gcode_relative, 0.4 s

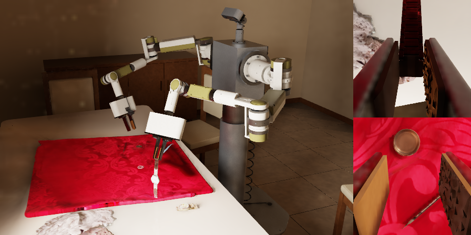R 524 -209 107, -22 36 -91, 86 50 -1, 30. L 557 394 215, 39 35 -85, -76 64 -8, 14. Camera 943 1678 867, -32 -88 -34, -94 34 0

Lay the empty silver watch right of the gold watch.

T1 G91 G1 X0.0 Y0.0 Z0.0 A0.0 B0.0 C0.0 S30.0
T2 G91 G1 X0.3 Y29.0 Z2.2 A5.3 B1.0 C-3.6 S0.0
